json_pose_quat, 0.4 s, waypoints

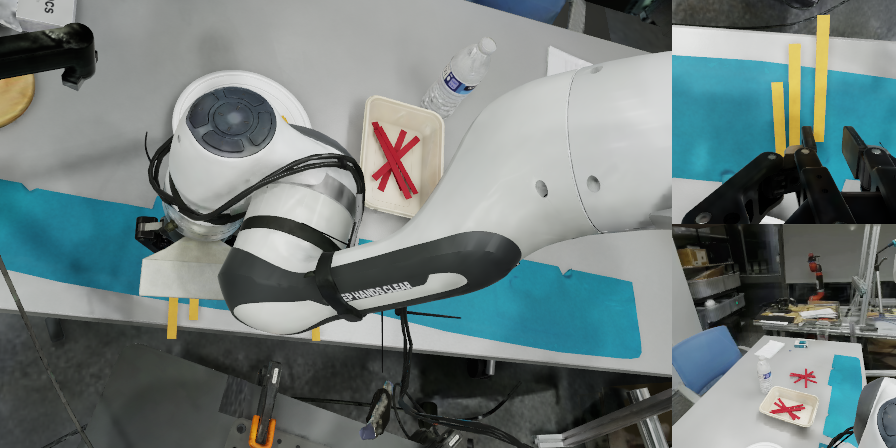R 319 274 106, 0 1 -100, -33 95 1, 27. Camera 53 246 865, 45 -17 -88, 27 -91 31
{"arm": {"position": [0.319, 0.274, 0.106], "rotation": [0.002, -0.166, 0.986, 0.006], "gripper": 0.027}}

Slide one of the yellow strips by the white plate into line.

{"arm": {"position": [0.402, 0.246, 0.130], "rotation": [0.000, -0.181, 0.983, 0.002], "gripper": 0.026}}
